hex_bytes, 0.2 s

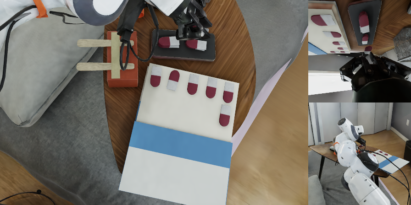R 133 575 333, 63 77 -11, 18 -1 98, 25. Camera 629, 3 96 27, 100 -3 0

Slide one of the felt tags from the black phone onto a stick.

8E47AC6DB7D380B7C6FFF
